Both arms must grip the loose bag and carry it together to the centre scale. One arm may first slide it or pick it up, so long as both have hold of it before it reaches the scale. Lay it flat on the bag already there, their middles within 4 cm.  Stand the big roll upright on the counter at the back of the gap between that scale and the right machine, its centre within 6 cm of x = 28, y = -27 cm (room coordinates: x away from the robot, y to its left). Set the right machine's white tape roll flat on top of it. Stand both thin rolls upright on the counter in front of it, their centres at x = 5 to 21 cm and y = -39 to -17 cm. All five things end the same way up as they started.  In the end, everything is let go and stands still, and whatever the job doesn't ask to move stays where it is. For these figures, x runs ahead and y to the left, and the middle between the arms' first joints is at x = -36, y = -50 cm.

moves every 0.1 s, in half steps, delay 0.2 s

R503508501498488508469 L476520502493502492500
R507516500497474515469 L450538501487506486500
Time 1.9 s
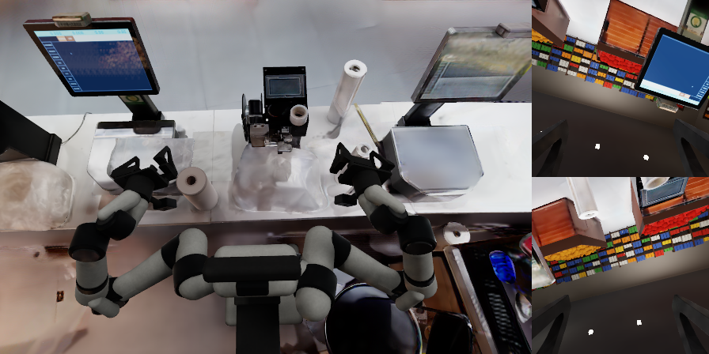C570 R556654325500536593405472511089e595702242 L428655322497537593406531485089e392702237

R509520499497468523482 L442546504485510483500
R508516498499468522500 L451542503490512483500
R501516497500466521500e492530510 L466540508493518483500
R496516498500466521500e493528511 L469538511495520484500
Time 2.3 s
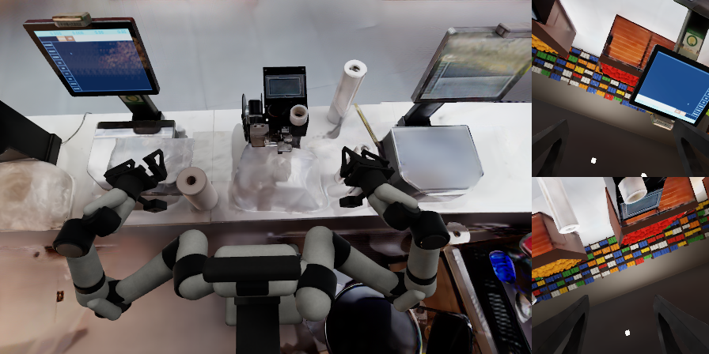C570 R556658326478537590407463493057e594705241 L421662323505544590408537487089e394705235

R489508497503464521500 L480534517501522486500
R485508497503462521500 L487530521505524488500
R478512501502458520500 L497520530510526489500
R472508500504456519500 L504514535512528488500
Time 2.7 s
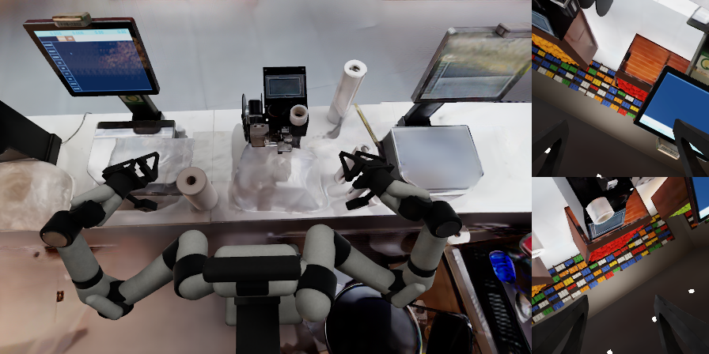C570 R553663326450534580419449471057e593709244 L417670327524546586412547500089e394709235

R462508502501456518500 L514508543515528489500
R455506503500454516500 L520502551517528493500
R443510505497454511500 L529494557518526494500
R436510505495454507500 L540490560518526494500
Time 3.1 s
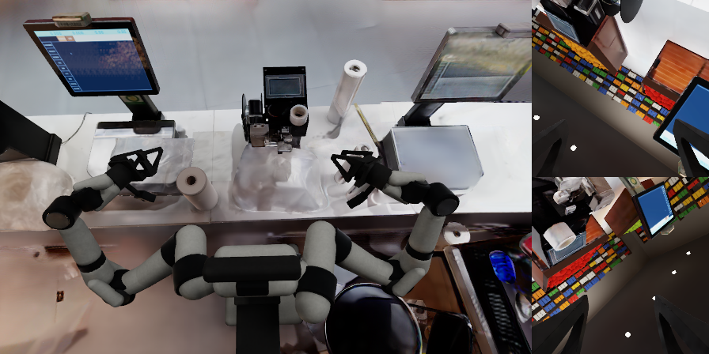C570 R546667327423526559440438449057e593711251 L419675336544537582418553521089e394713244

R425514502489454502500 L545486566516524495500
R420516502487454498500e517452557 L549486569513520499500
R414524499482458489500e523430551 L552484569508518502500e498476564
R410530497477462484500 L554486568505516504500e488458551
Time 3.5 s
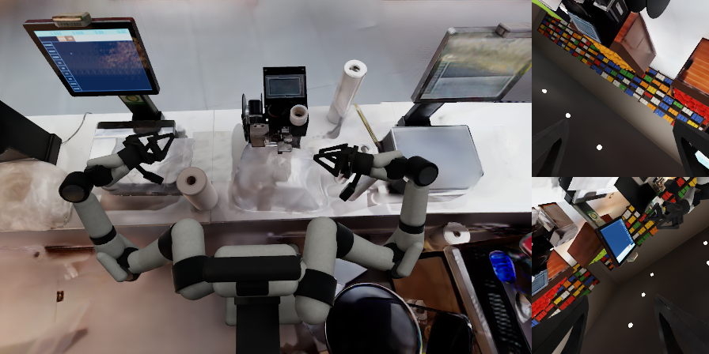C570 R532671329407524528463430439057e595708262 L427676350559529576425553538089e396715260

R414542492469472474500 L545496569496510509500
R420548489466478469500 L543498565491508512500
R434562485463486461500 L531502561485504518500
R446568483460494456500 L527504554483502522500
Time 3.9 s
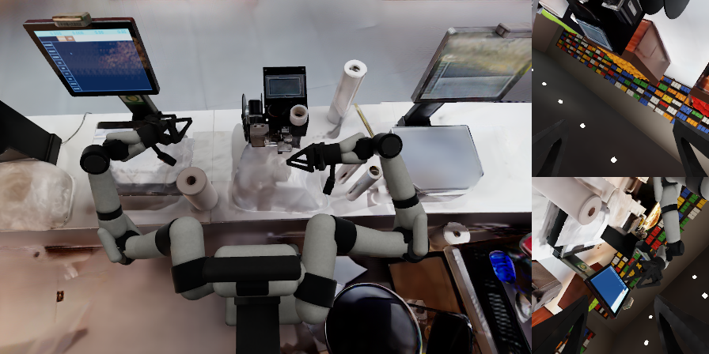C570 R514681328408538497469421447057e598691272 L438677364566532568427551546089e394708271

R468576481456506449500 L513506546478498526500
R480582482450514446500 L505510541474496527500e489380525
R501584474445524446500 L494504529473492530500e498372520
R519578477446532448500 L484498521473490532500
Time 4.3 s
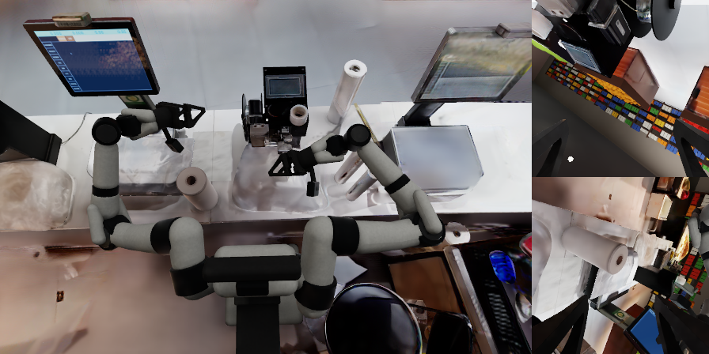C570 R506699323423560478446420474057e597671278 L445681374562552559422547540089e392690279

R541568479444544452500 L482488508470488532500
R552564479441554454500 L486484499467488531500
R559552475439562459500 L493474492469486527500
R560542472439568464500 L496466489471484526500
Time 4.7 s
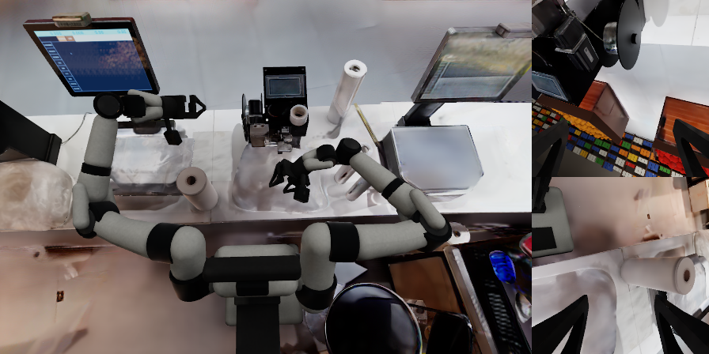C570 R510716317440573467420444523057e595662274 L441686377543578546410537522089e395666284

R560530476439574471500 L501464481473480525500
R557520478440578477500 L507464480476478523500
R552512481442580483500 L513466479482476520500
R545508483444582487500 L515472478483474519500
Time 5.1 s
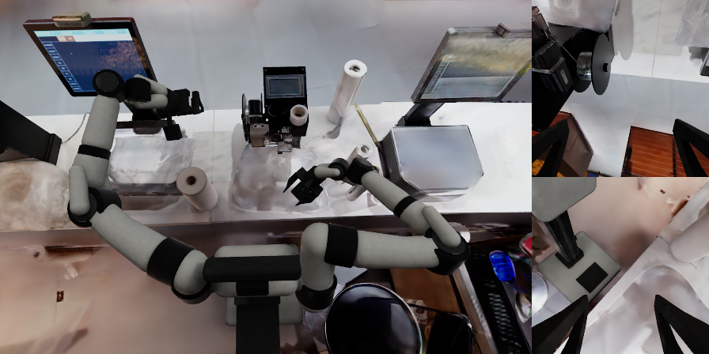C570 R522724312440571464438486577057e595653262 L439684372522593529403523501089e405647285

R537502488446582495500 L517484474486474515500
R532498491448582498500 L520492475489472513500
R525496492450578501500 L521506469492474514500
R518494492452574505500 L518512467495476512500
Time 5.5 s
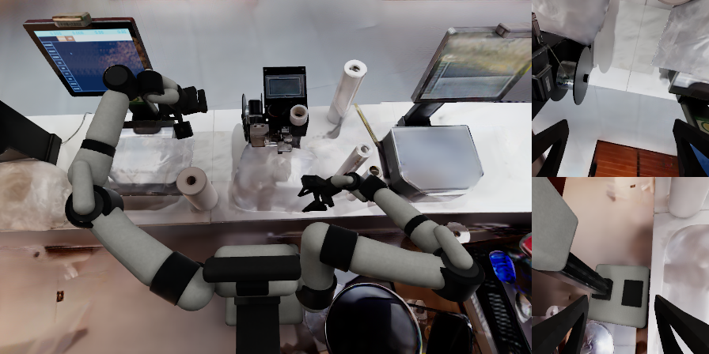C570 R530726308427563475491527596057e592644250 L442682367506598519403510480089e411637282

R512490493452568509500 L511520463499476510500
R508490490453562511500 L508526463500476507500
R501488490454556513500 L508532463503480505500
R496488489455552515500e491498473 L506536462506482506500
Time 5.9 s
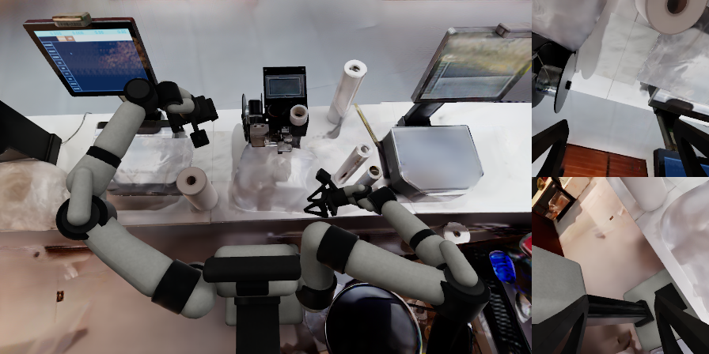C570 R534725306416555495534559573057e589639243 L446686360495599515407501462089e411633275

R489484490456546516500e495504475 L502542460506484506500
R486476496461540516500 L498546457507484505500
R480470498463532517500 L494550455506484503500
R481472490460530519500 L491550452506486503500
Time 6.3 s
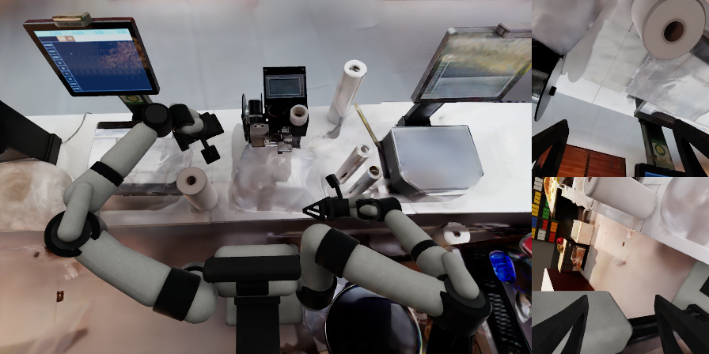C570 R532722303412546510547582534057e586637238 L447696351489598516413498451089e409632267

R476466491462526522500 L488552451508488502500
R473462490462522522500 L488556447508488502500
R483476494478512513500 L491532468505494501500
R495492499493502504500e504510495 L496504493
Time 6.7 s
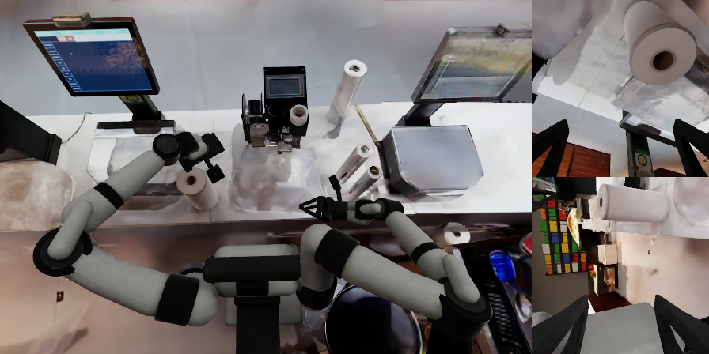C570 R528716302409537517538593500057e585636237 L446708340485597519418499442089e407632259

R501500502e505510497 L500490507
R499498505 L500492507
R499496505 L501492506
R498498504 L500494504
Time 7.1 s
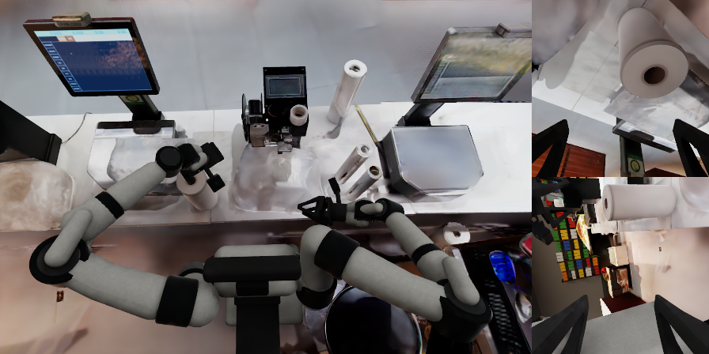C570 R527714301408535517535594492057e585637236 L445711337484597519419498441089e406633256

R498498504 L499496503
hold
hold
hold
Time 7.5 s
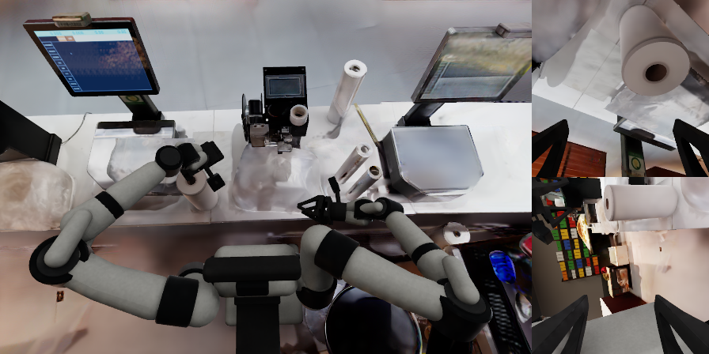C570 R527714301408535517534594493057e586637236 L445710337484597520419499441089e406633256

hold
L501504502500494500493
L503510501499488503493
L508522498498476504500
L516534491494470506500
L520550486493458508500
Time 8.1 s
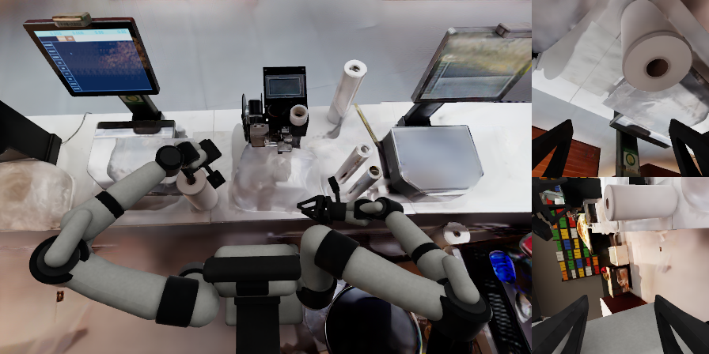C570 R526714301408535517534594493057e586637236 L444710339482596521424500435082e406633257

L519560484492450510500
L525564483490446511500
L525564483490444511500
L525566483490444511500
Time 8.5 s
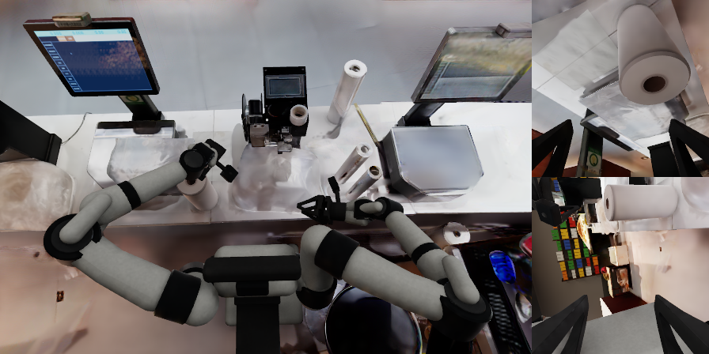C570 R526714301408535517534594493057e586637236 L447717340472595513450497413082e410633268

L521566485491444512500
L523572489493444511500
L522580487492444510500e542576596
L514596485491468508500
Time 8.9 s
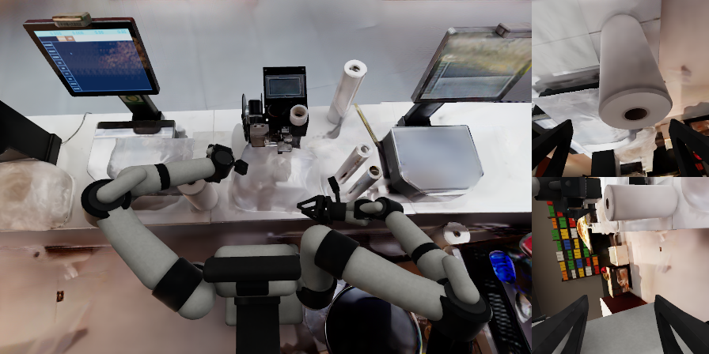C570 R526714301408535517534594493057e586637236 L450728339462592496491492401082e418639287

L509606483488492507500
L502616487488502507500
L493624488489502509500
L490624487489502509500
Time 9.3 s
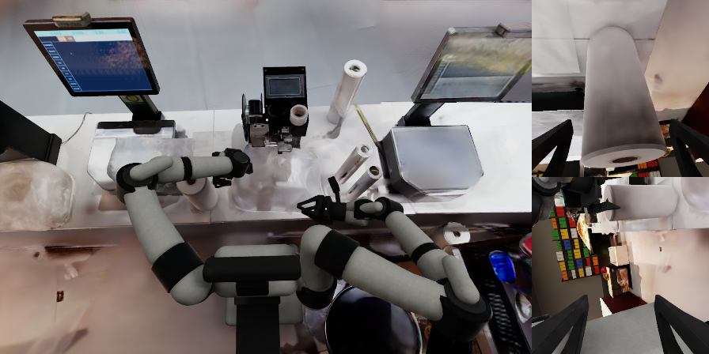C570 R526714302408535517534594493057e586637236 L452746338459590485511489401082e424653301

L492620486489502509500
L490604494488488507500
L486594496487474505500
L480578502484458505500
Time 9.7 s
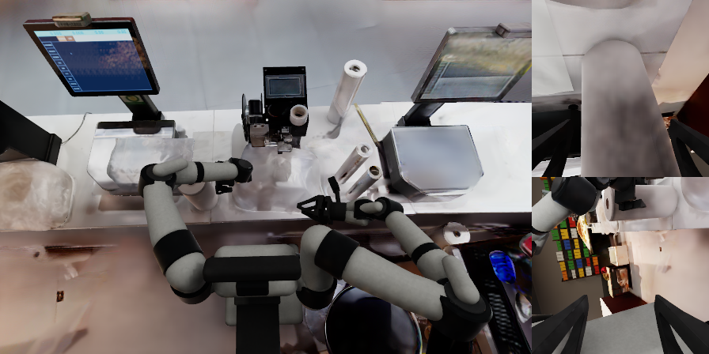C570 R526714302408535517534594493057e586637236 L448768339453586480514484402082e429670308

L483566507483448503500
L487552510484448500500
L491546508484452500500
L494538506487462501500
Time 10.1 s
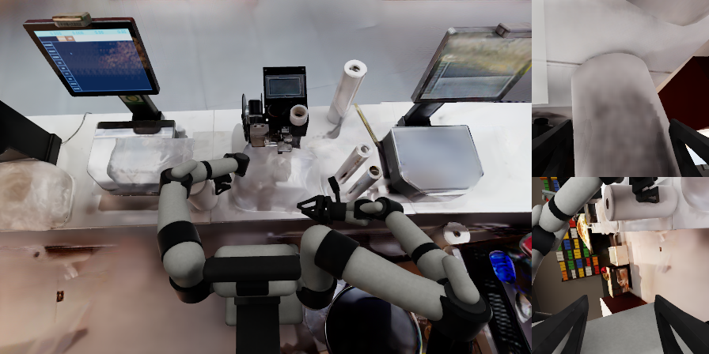C570 R526714302408535517534594493057e586637236 L442782342459581458545478413082e436684311

L499532503490468499500
L505524501493480500500
L506518499493486500500e561518501
L511512496496496498500e541508499
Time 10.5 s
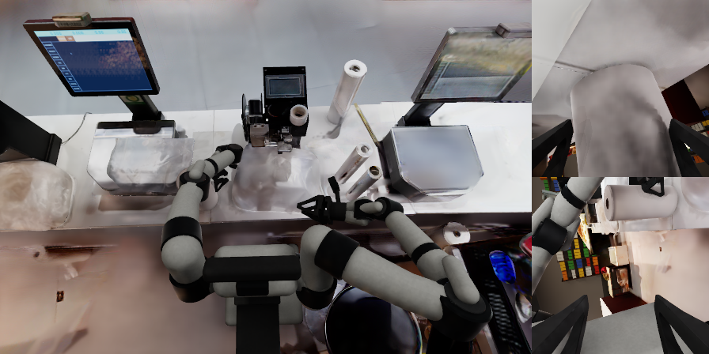C570 R526714302408535517534594493057e586637236 L438788345472578444567475431082e447692313

L515506494
L511504496
L504500500
L504500500
